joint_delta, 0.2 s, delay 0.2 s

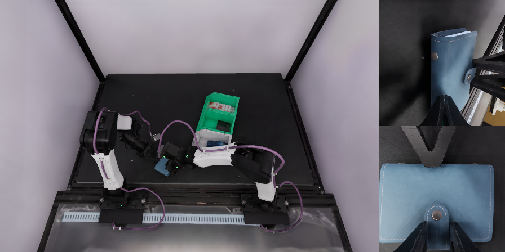R joints 70 111 64 -14 4 7, 166 106 34, 23 43 -87, 88 -48 0, 19. L joints -2 112 51 -58 47 37, 194 174 29, -36 -72 -60, -27 -54 80, 0. Camera -182 -3 965, 51 3 -86, 2 -100 -2

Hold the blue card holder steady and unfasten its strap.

R513449278877534492488 L495505495516484497500
